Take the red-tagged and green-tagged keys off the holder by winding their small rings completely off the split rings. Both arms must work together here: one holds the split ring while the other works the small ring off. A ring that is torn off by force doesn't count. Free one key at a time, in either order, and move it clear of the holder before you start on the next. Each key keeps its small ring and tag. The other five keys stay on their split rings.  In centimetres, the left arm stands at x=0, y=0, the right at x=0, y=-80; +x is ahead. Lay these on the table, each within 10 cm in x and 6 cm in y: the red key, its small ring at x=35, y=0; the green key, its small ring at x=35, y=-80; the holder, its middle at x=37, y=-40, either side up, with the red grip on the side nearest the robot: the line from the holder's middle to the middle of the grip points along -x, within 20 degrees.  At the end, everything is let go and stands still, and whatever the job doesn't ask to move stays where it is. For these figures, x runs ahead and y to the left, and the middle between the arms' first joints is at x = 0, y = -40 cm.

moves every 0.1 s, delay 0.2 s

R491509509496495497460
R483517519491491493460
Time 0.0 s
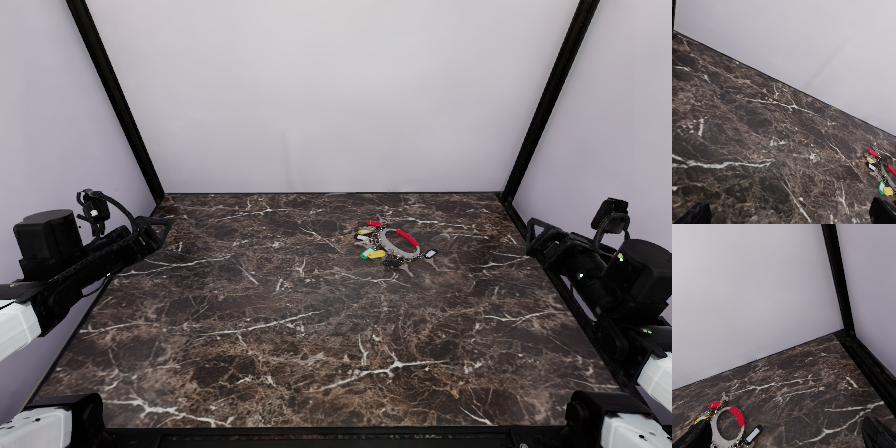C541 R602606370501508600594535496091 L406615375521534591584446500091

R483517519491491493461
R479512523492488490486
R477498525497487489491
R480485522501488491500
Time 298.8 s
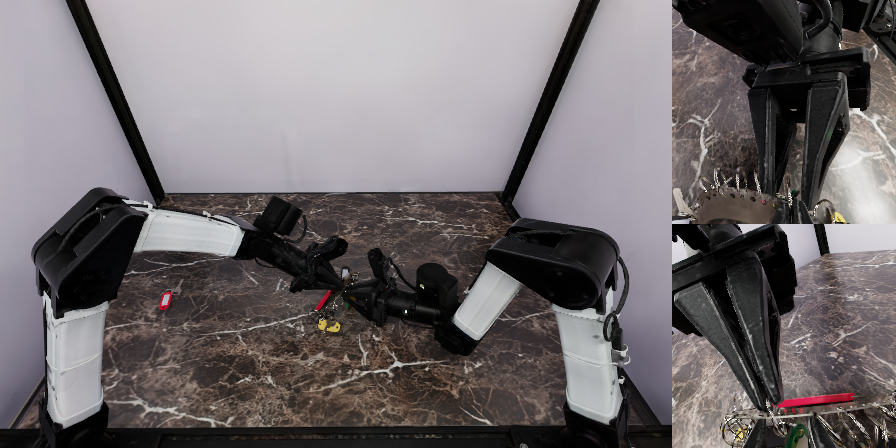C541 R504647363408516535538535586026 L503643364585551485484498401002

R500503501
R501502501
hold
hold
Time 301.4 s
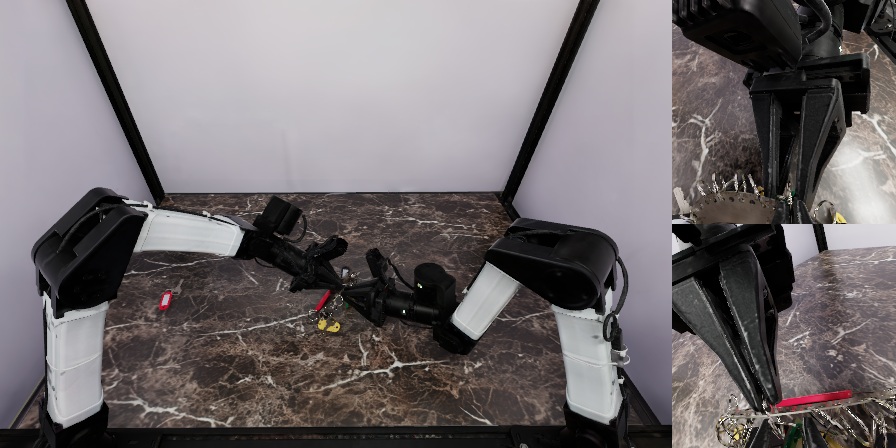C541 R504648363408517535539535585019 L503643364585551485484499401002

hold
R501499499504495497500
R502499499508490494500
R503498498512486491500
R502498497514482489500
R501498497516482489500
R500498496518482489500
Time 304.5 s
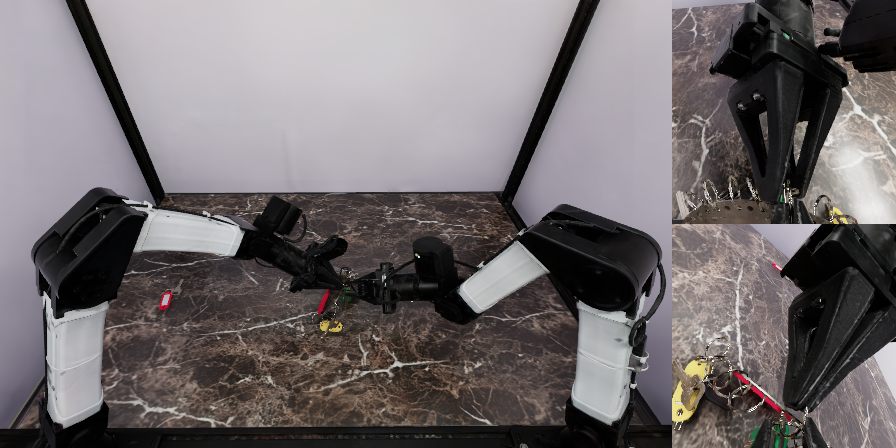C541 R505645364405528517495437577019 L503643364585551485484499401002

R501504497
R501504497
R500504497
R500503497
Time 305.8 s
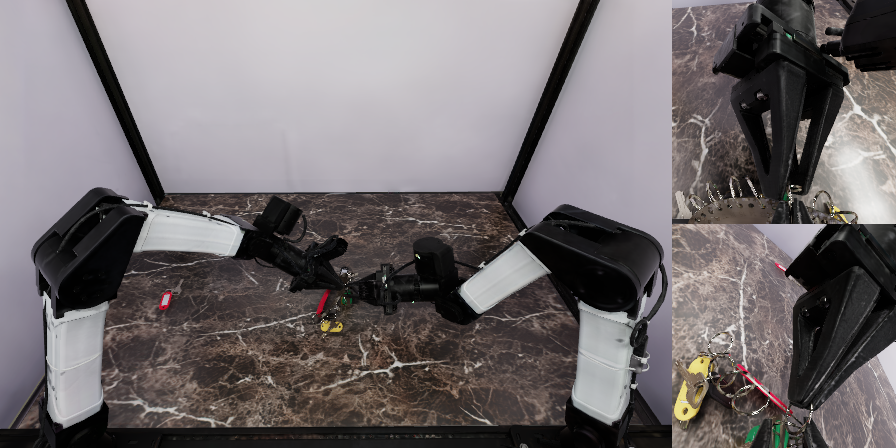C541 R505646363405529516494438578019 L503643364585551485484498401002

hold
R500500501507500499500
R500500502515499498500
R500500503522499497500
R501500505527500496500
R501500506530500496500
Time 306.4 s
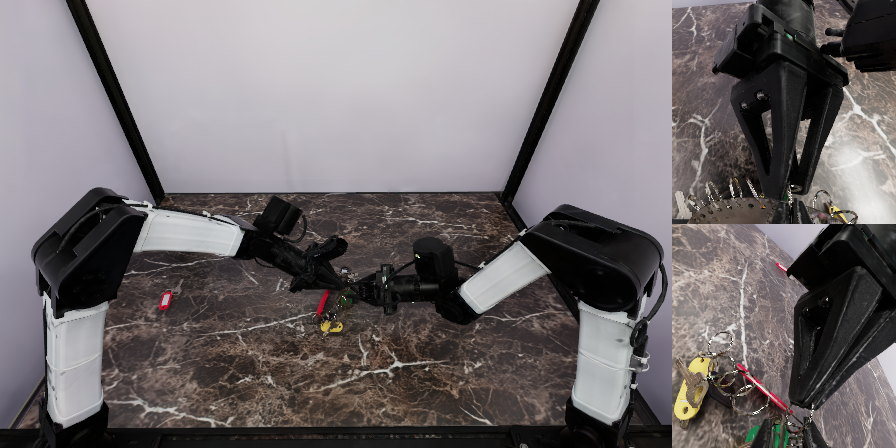C541 R505646363406529516493436576019 L503643364585551485484498401002

R501499507532501496500
R500500506518502498500
R500500505504503500500
R499501504491504502500
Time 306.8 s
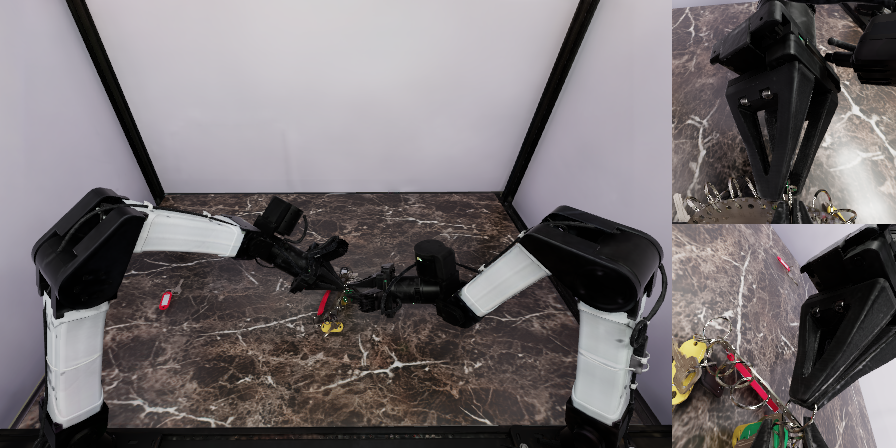C541 R506646364406528520490422561019 L503643364584551485483498401002

R499502504484504504500
R499502503479505505500
R498502503477504505500
R497502502475505506500
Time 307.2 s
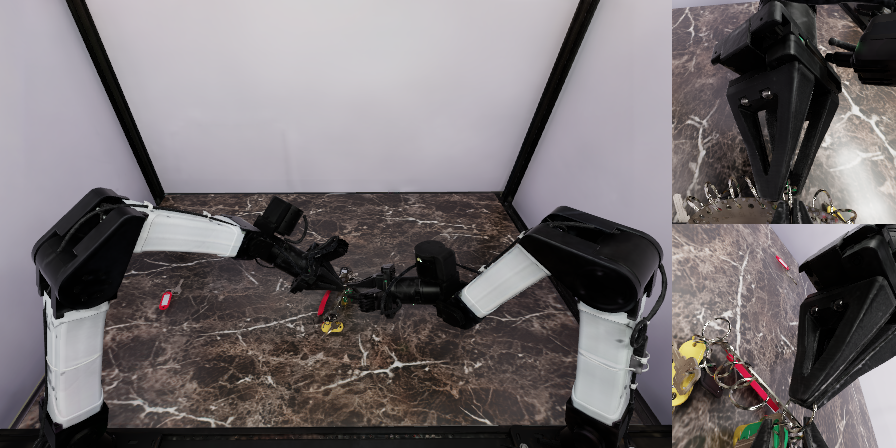C541 R506646363406528520492425566019 L503643363584551485483498401002

R496503502473506507500
R496503503472507507500
R495503504471507508500
R496502505480506506500
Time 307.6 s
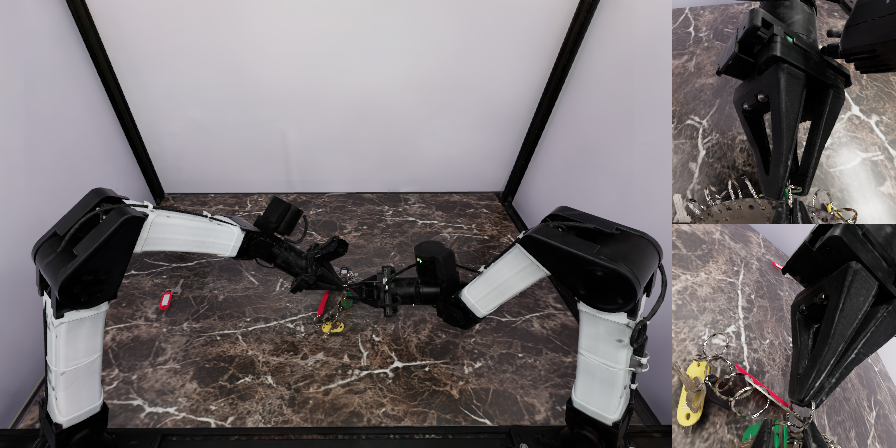C541 R506647362406528517499445584019 L503643363584551485483498401002

R496502506488505504500
R497501507495503502500
R497500507498503502500
R497500508
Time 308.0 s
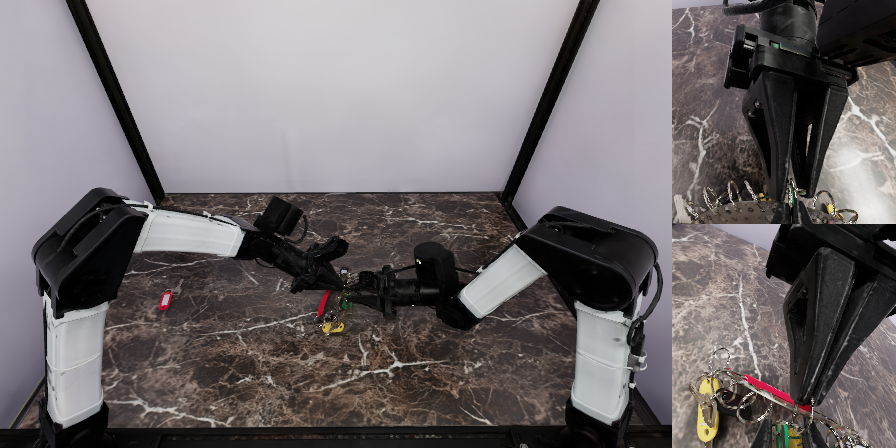C541 R505647362405528516504461592019 L503643364585551485483499401002

R497500507
R497500508502502501500
R498500507
R499499505
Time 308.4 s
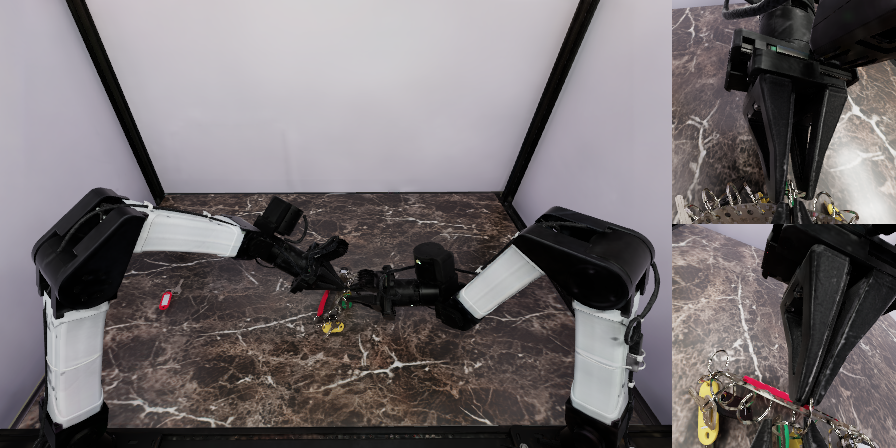C541 R505647362405527516505463593019 L503643364585551485483499401002

R500498504
R500497503
R500497502
R500498502
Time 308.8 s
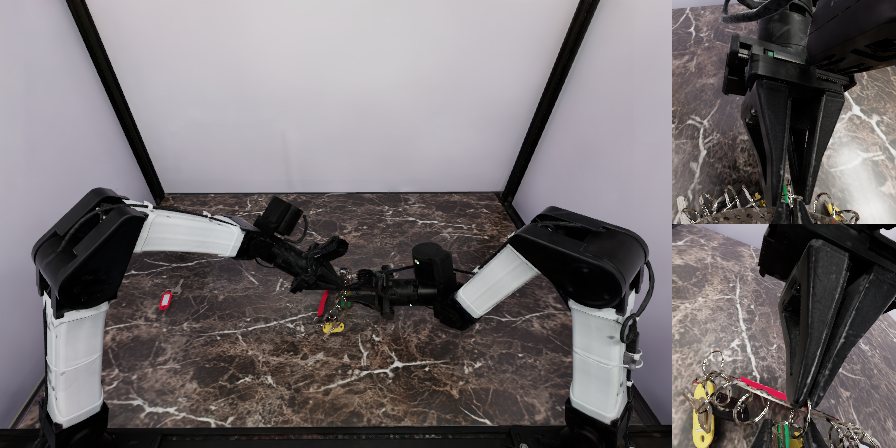C541 R505648363405527516505463593019 L503643364585551485483499401002

R500498501
R500498501
R500498500
R500498500
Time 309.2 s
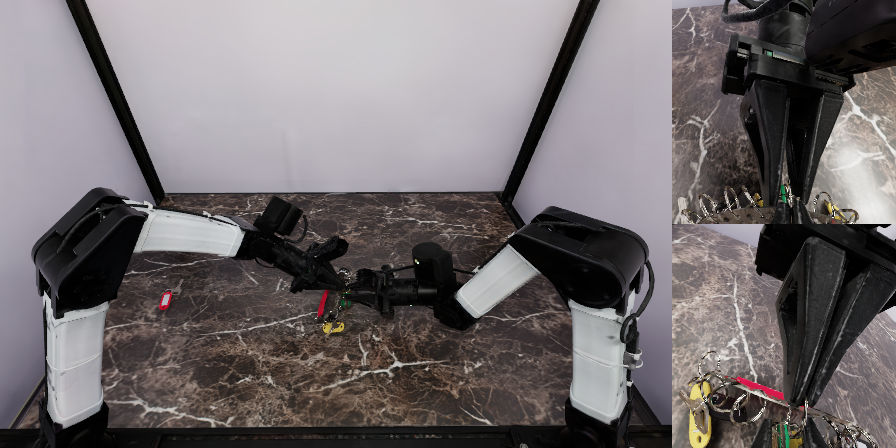C541 R505648363405527517506462592019 L503643364585551485484499401002

R500498500
R500498500
R500498500
R499498500
R499498500
R499498498
R499498497
R500498497
R501498498
R501498498
R501498498
R501498498
R501498498
R501498498
R501498498
R501498498
R501498498
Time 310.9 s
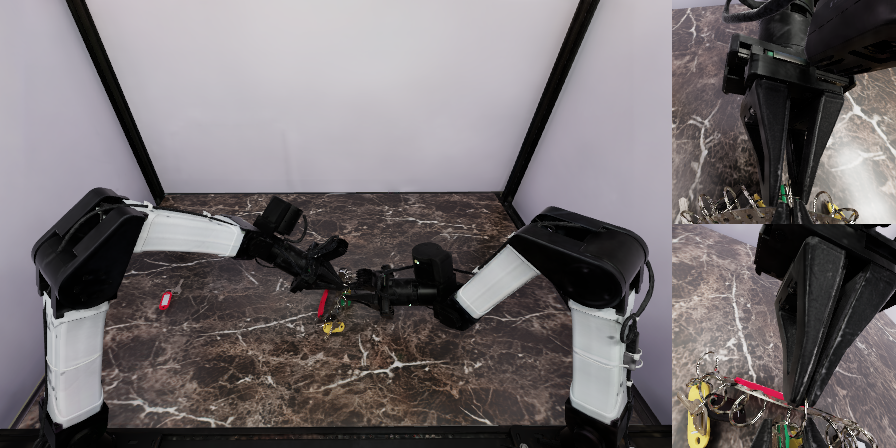C541 R505648363405527518506462592019 L503643364585551485484499401002

R500499499
hold
hold
hold
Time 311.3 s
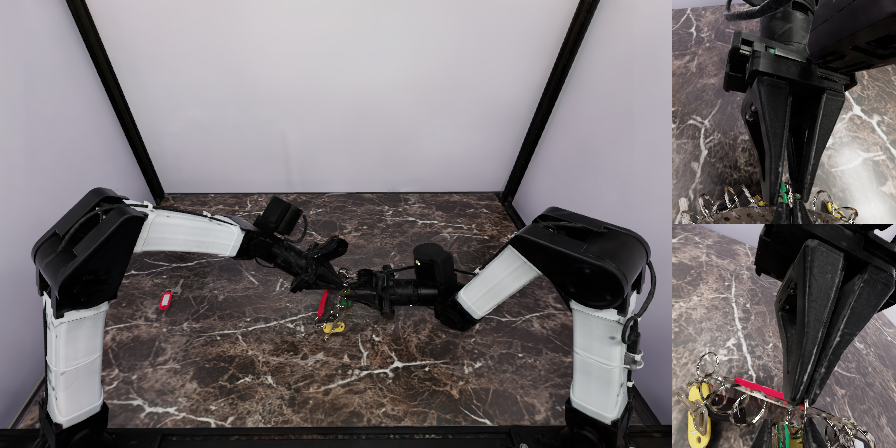C541 R505647363405527518507462592019 L503643364585551485484499401002

R499500498
R499500497
R499501497
R500500497
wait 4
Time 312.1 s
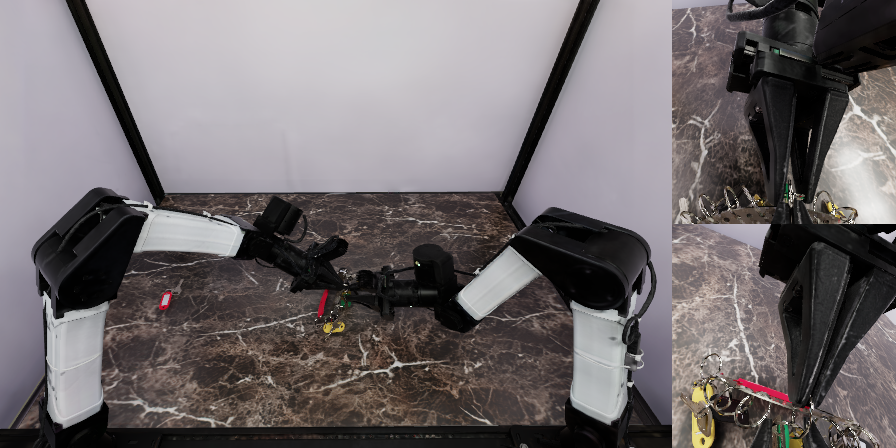C541 R505647362405527518507461592019 L503643364585551485484499401002

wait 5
R500501500500500500514
R500501500500500500507
hold
hold
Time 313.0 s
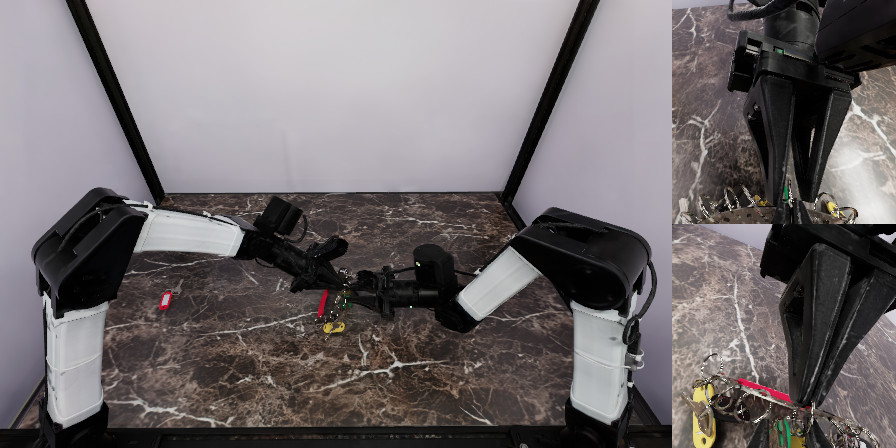C541 R505647362405526518507461592027 L503643364585551485484499401002

hold
hold
hold
hold
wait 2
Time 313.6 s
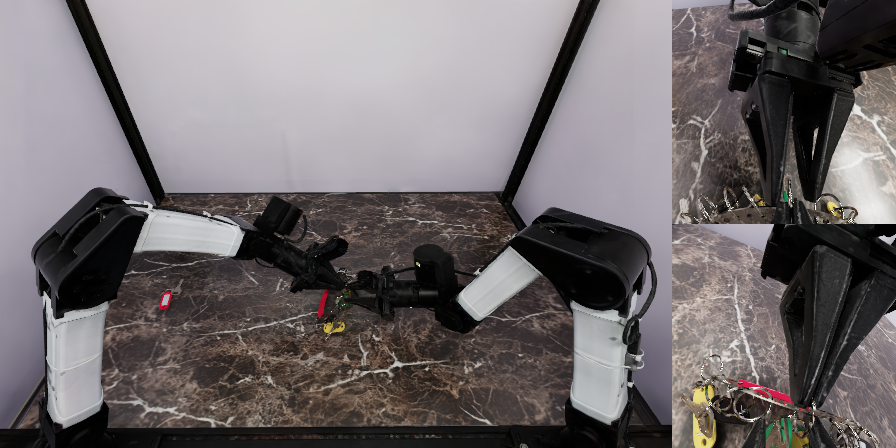C541 R505647362405526518507461592027 L503643364585551485484499401002

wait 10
R502500500
R504499499
R504499499492502502500
R503500498485503504500
R502499498478504506500
R502499499474505508500
R502500499472505509500
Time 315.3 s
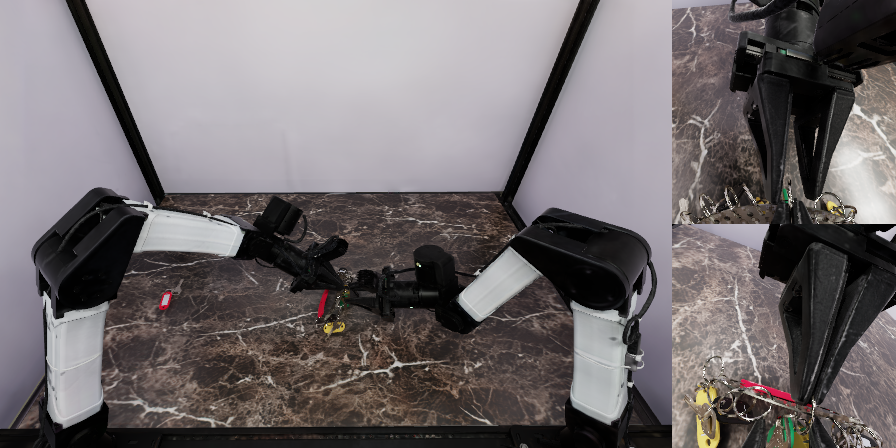C541 R505647362405526518508466594027 L503643364585551485484499401002

R502502499471505509500
R502504499469505509500
R503506499469505509500
R503506499468505509500
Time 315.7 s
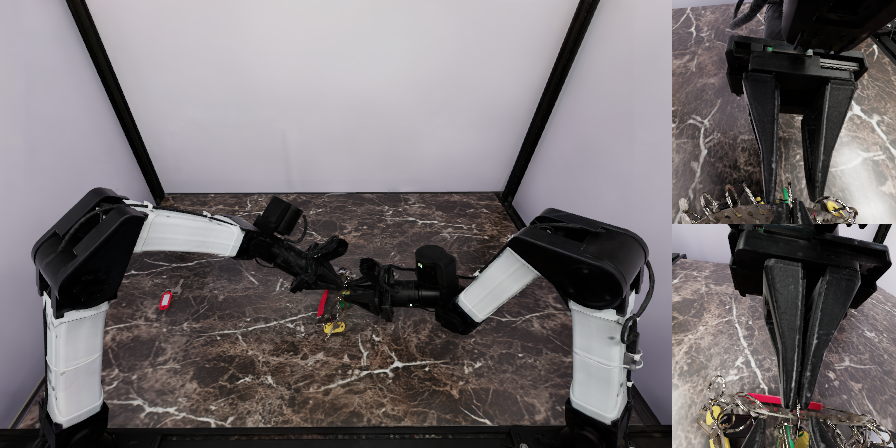C541 R504646362404522518516488598027 L503643364585551485484499401002

R503506499469505508500
R503505500469505508500
R504505500469505508500
R503505500469505509500
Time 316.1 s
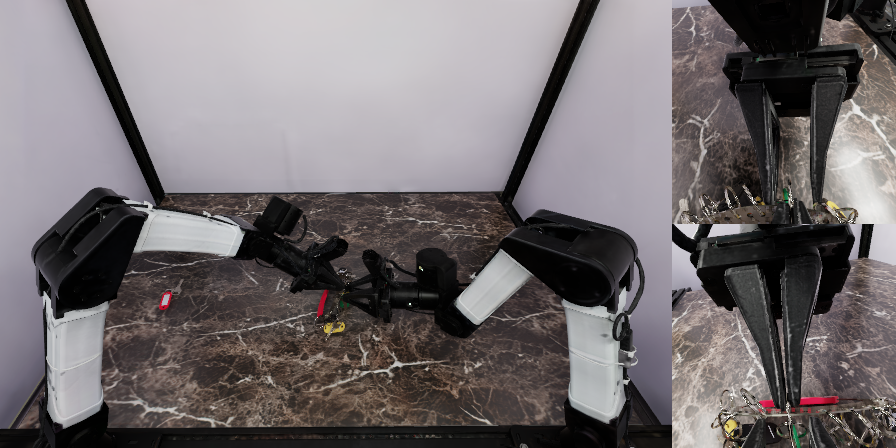C541 R504646362404520518521518596027 L503643364584551485484499401002

R504506500469505509500
R504505500476504507500
R504504500484503504500
R503503500491501502500
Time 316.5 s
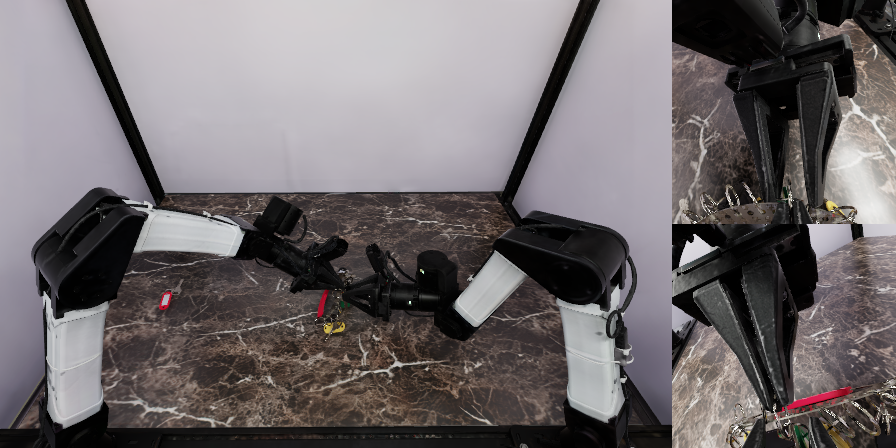C541 R504646362403517518524541588027 L503643364584551485484499401002

R503504501494501501500
R503504500496501500500
R503505500496500500500
R503505500
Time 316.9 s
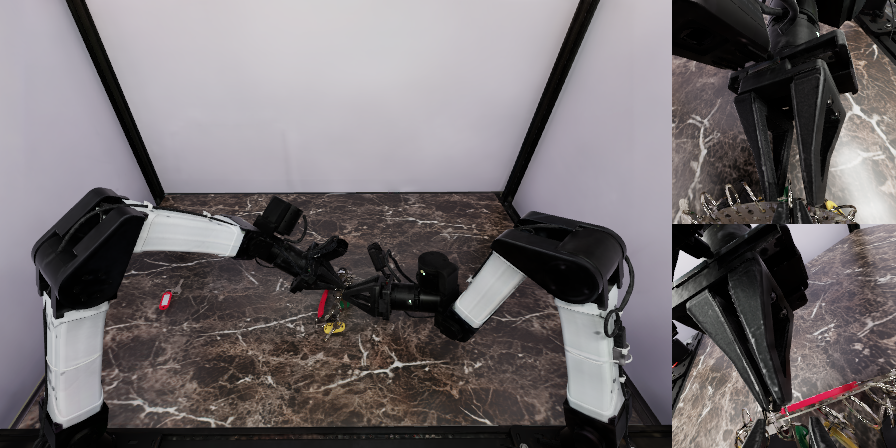C541 R504646362403516518524548584027 L503643364584551485484499401002

R503504501
R502503500
hold
hold
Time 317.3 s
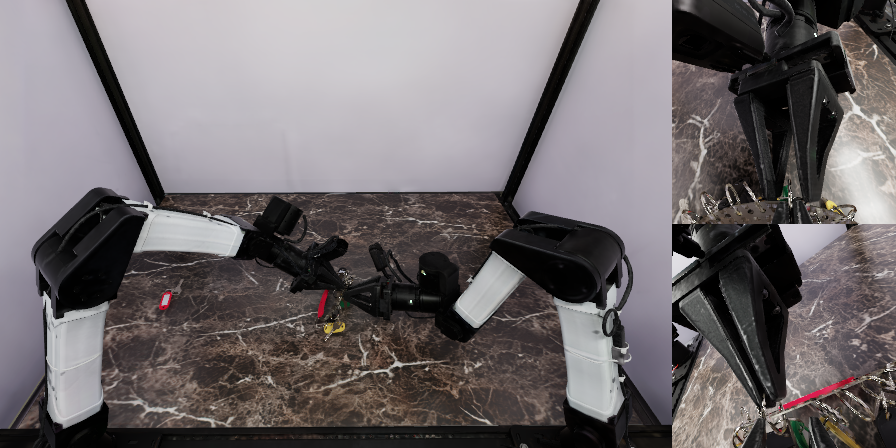C541 R505647362403516518524551583027 L503643364584551485484499401002

hold
hold
hold
R498501501
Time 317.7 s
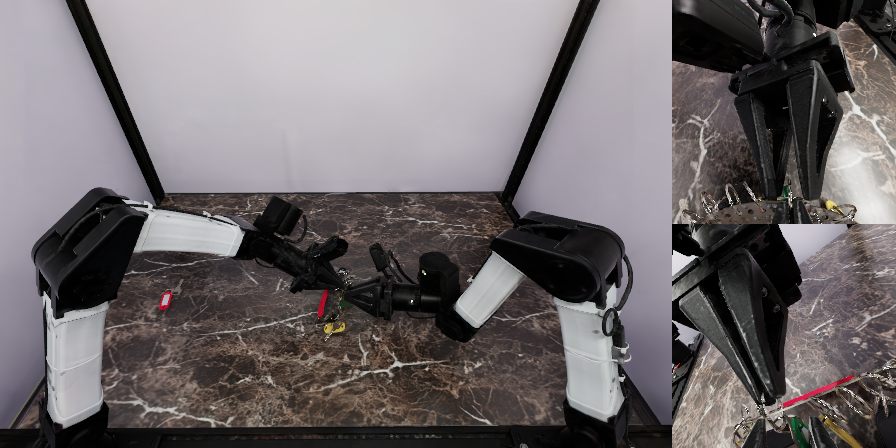C541 R505647362403516518524551583027 L503643364584551485484499401002

R496502501
R496501501
R496499502
R496497502
R496496502
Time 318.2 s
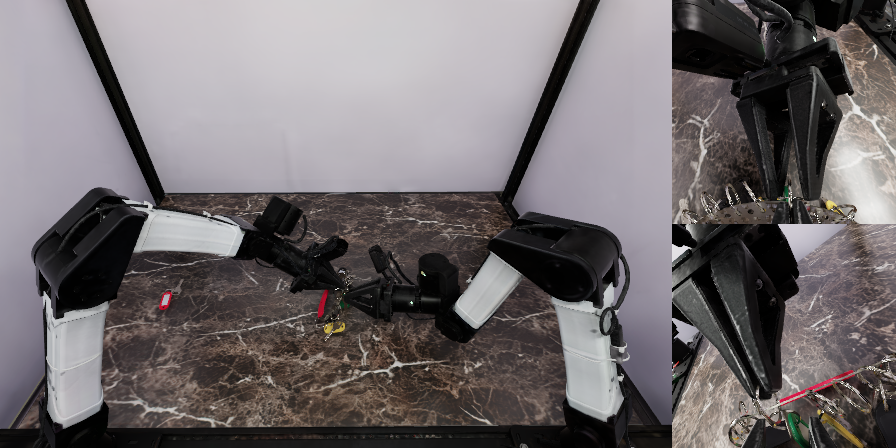C541 R505648362403517518524552582027 L503643364584551485484499401002

R496496502
R496496502
R496496502
R496496502
R496496502
R498497503
R499498502
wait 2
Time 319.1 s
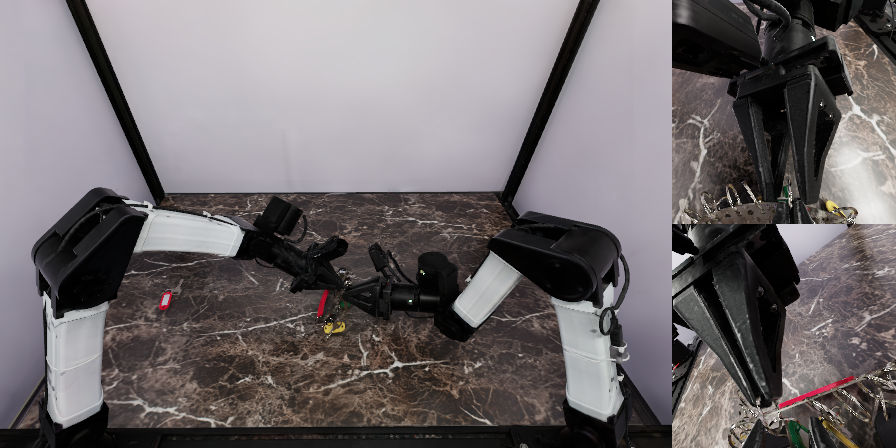C541 R505647363403516518524551583027 L503643364584551485484499401002

hold
R499500501
R498501502
R498501502
R498501502
R499502501
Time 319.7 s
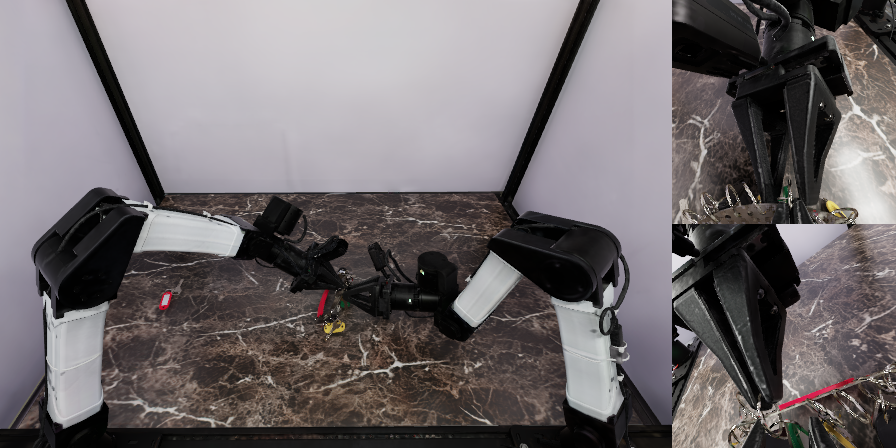C541 R504647363403516518524551583027 L503643364585551485484499401002

R500502501
R500502501
R500502501
R500502501
R500502500
R500502500
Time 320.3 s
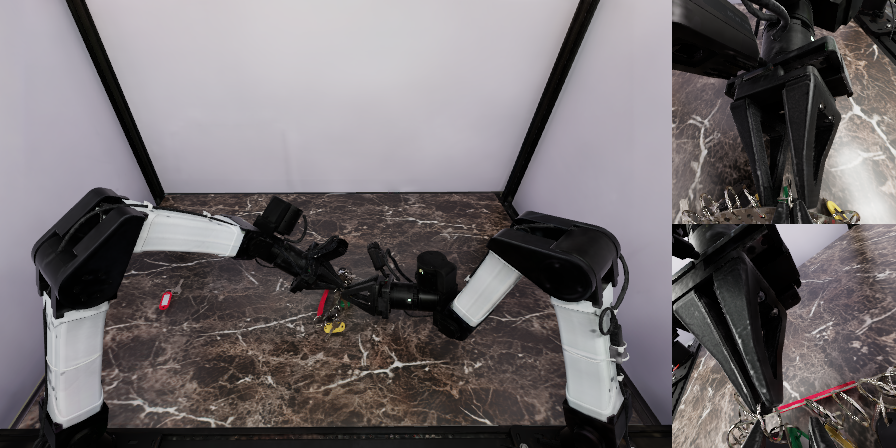C541 R504647363403516518523551583027 L503643364585551485484499401002

hold
hold
hold
hold
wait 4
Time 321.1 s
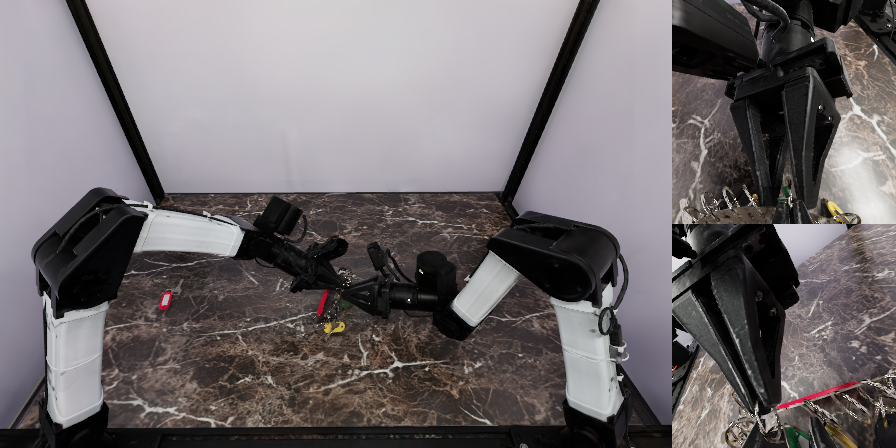C541 R504647363403516518524551583027 L503643364585551485484499401002

hold
hold
hold
hold
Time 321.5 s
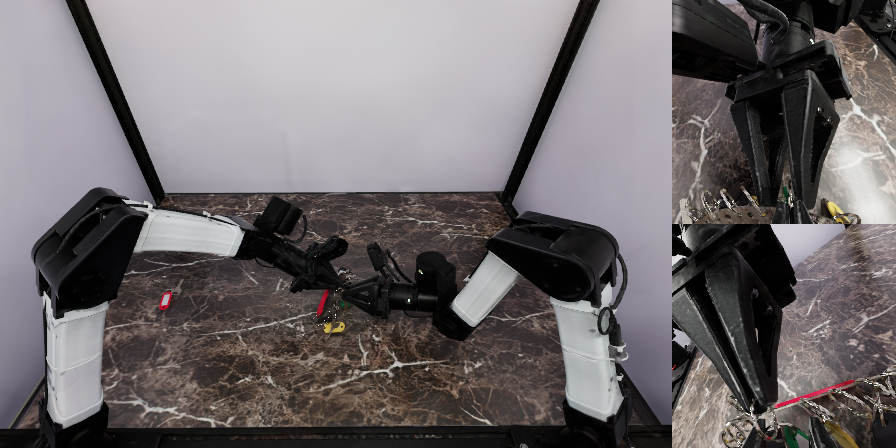C541 R504648363403517519525551582027 L503643364585551485484499401002

hold
R500499499501500500495
R500499499501500500495
R500499499501500500495
R500499500500500500495
R501499500500500500495
R501499501500500500495
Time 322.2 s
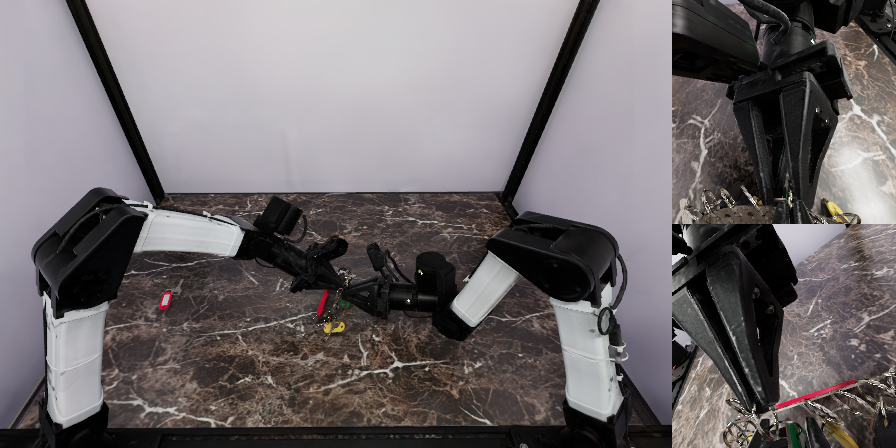C541 R504648363403517518524551582020 L503643364585551485484499401002

R501499501500500500495
R500499500501500500495
R500499500501500500509
hold
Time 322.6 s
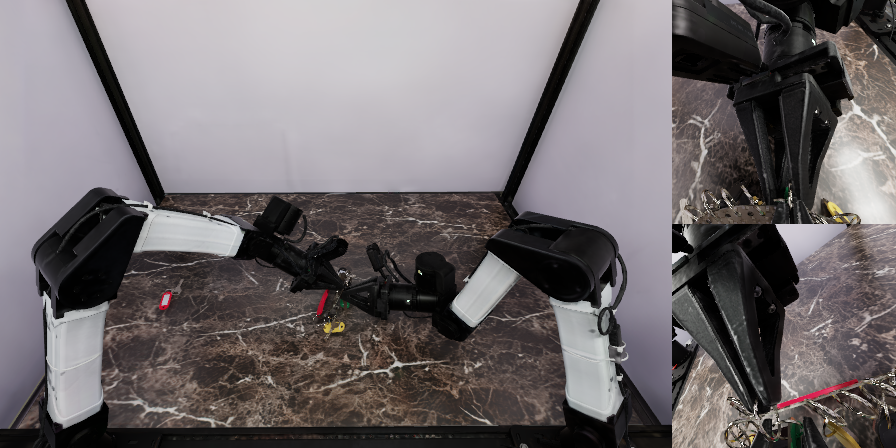C541 R504648363403517518524551582019 L503643364585551485484499401002

hold
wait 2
R500499499508499498500
R500499499516498496500
R501499499522497494500
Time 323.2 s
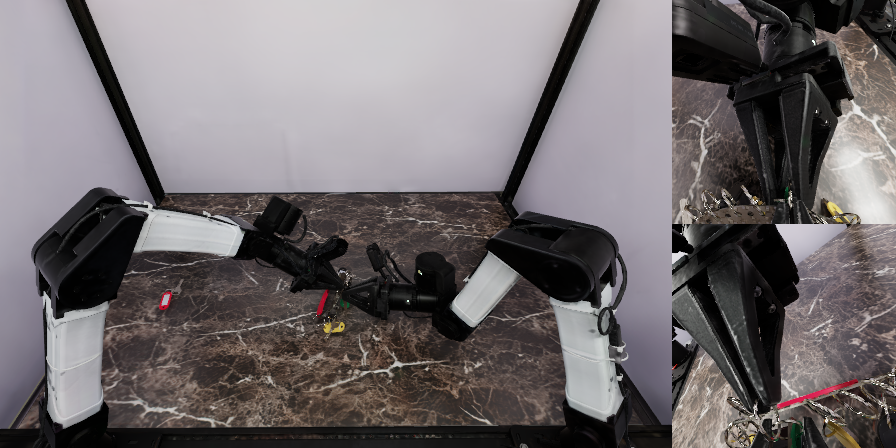C541 R504648363403517518524551583019 L503643364585551485484499401002

R501499499526497493500
R502499499527497492500
R501499499528497492500
R502499499529497492500
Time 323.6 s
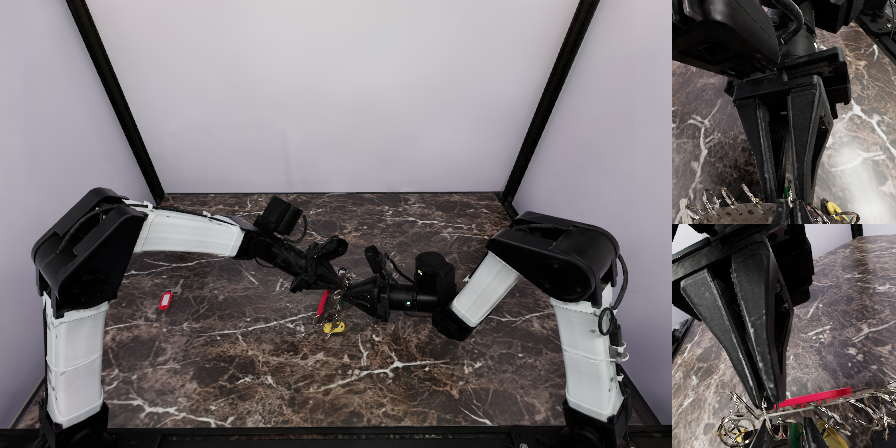C541 R504648363403518518523534591019 L503643364585551485484499401002

R502499498529497492500
R502498498529497492500
R502498497529497492500
R502499497529497492500
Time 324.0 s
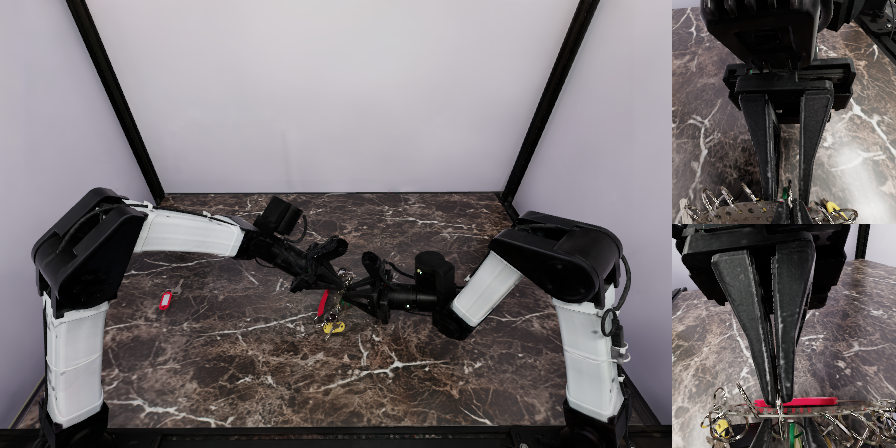C541 R504648363404519520521504598019 L503643364585551485484499401002

R502499497529497492500
R502498496522497494500
R503498496514498496500
R503498496507499498500
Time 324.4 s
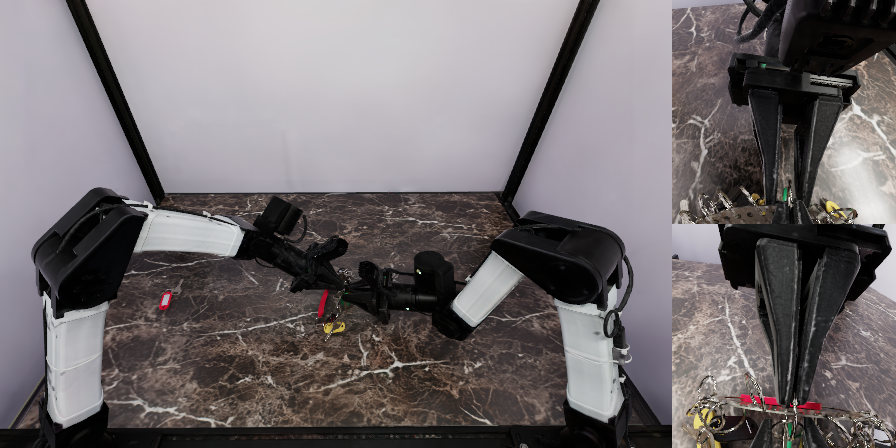C541 R504648363404520521517480597019 L503643364585551485484499401002

R503498496504500499500
R502498497
R502498497
R502498497
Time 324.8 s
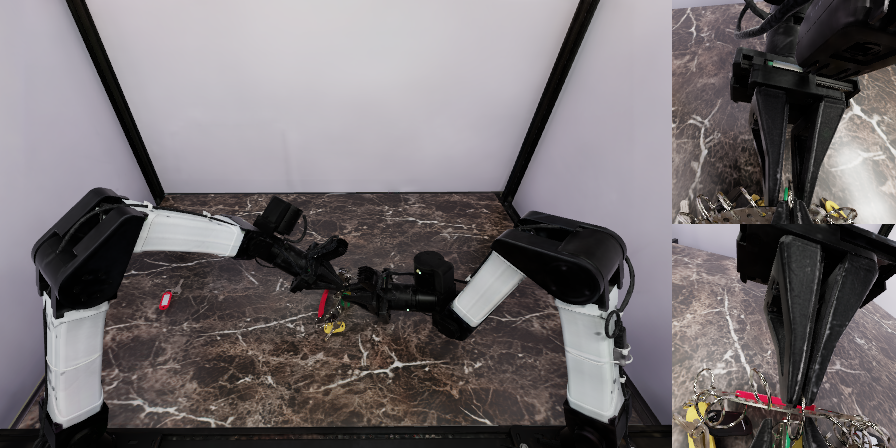C541 R504648363405521522515471595019 L503643364585551485484499401002

R501498498
hold
hold
hold
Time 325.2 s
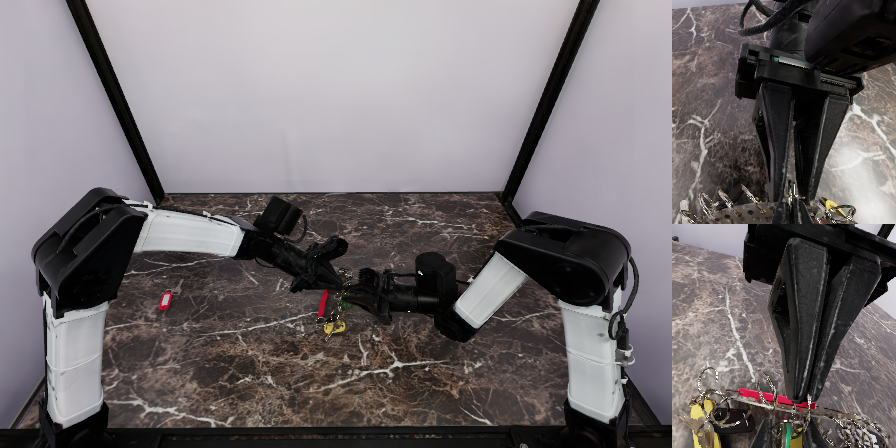C541 R504648362405521522515471594019 L503643364585551485484499401002

hold
R500499500500500500514
R500499500500500500507
hold
hold
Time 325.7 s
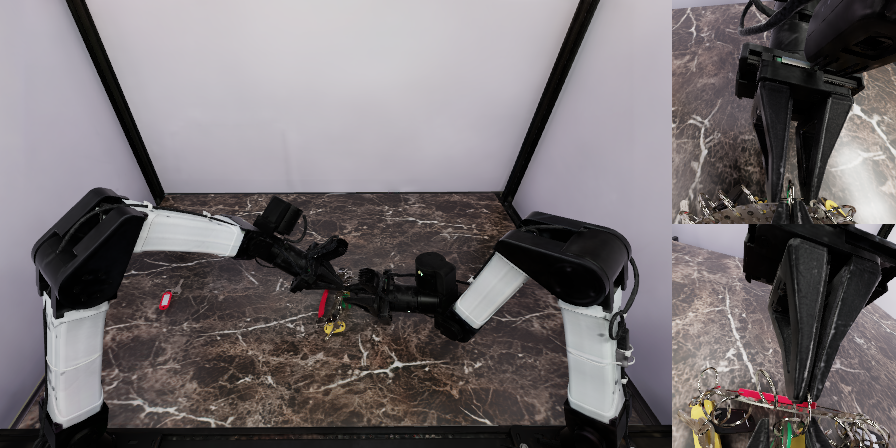C541 R504648362405521522515471594026 L503643364585551485484499401002

hold
hold
hold
hold
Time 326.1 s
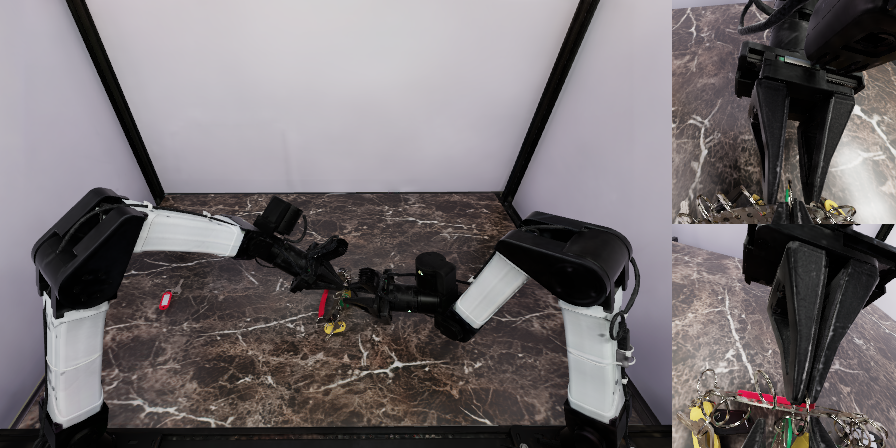C541 R504648362405521522516471594027 L503643364585551485484499401002

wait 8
R499500501495499503500
R498500501490499505500
R497500502486498508500
R494500501484497510500
R494500501487497508500
R495500503492498506500
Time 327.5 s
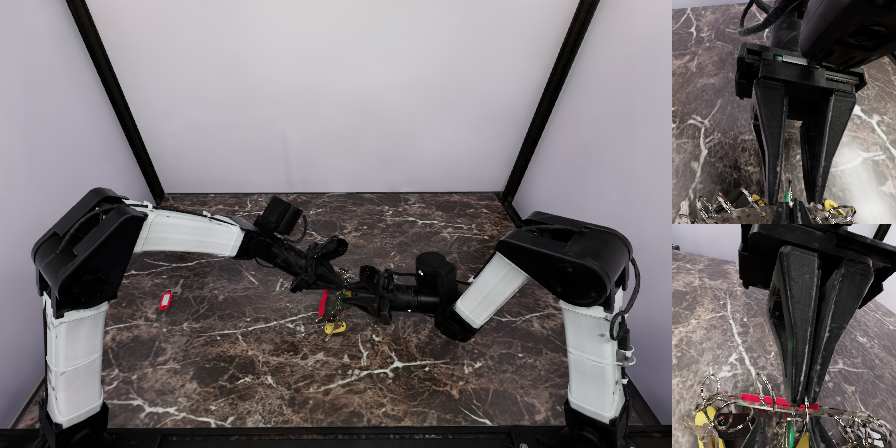C541 R504647362404520521516478596027 L503643364585551485484499401002

R496497505496498505500
R497497506498499504500
R497497506499499504500
R497498506500499503500
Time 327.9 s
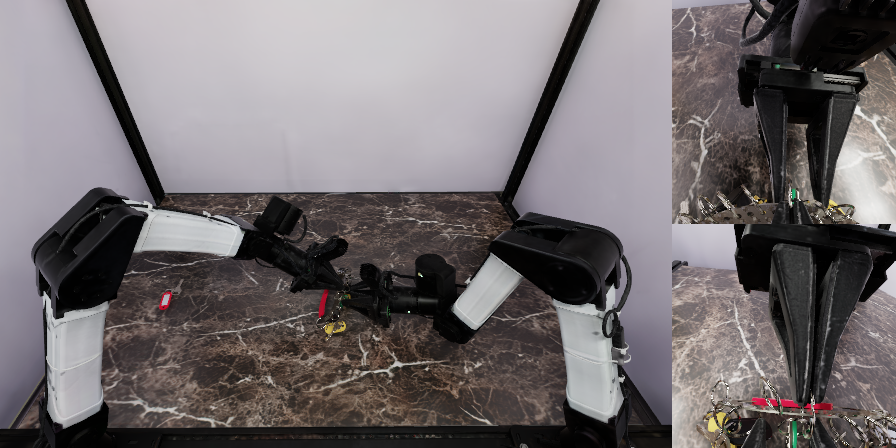C541 R504648361403518518516487598027 L503643364585551485484499401002

R497498506500499503500
R499499504
R500499502
hold
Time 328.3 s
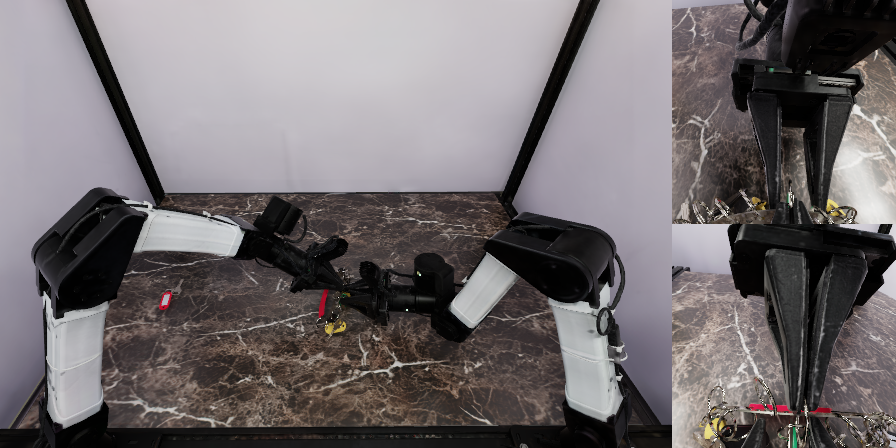C541 R503648362403516517515488598027 L503643364585551485484499401002

hold
hold
hold
hold
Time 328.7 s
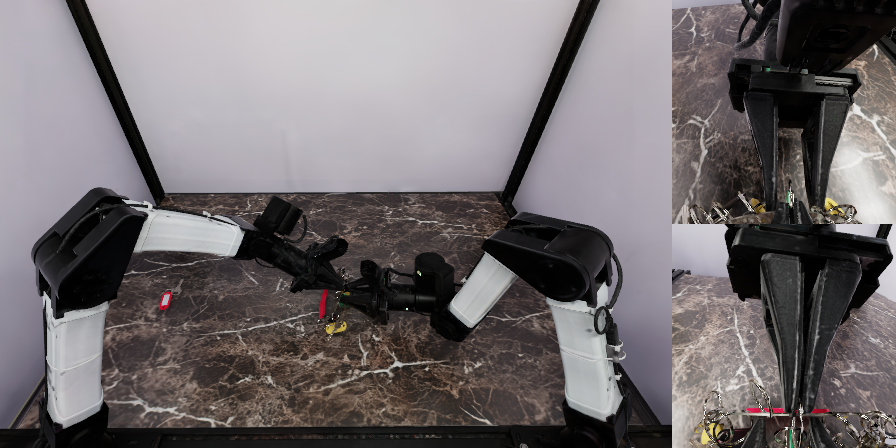C541 R503647362403515517515488598027 L503643364585551485484499401002

R500500500500500500495
R500500500500500500495
R500500500500500500495
R500501500500500500495
R500501500500500500495
R500501501500501499495
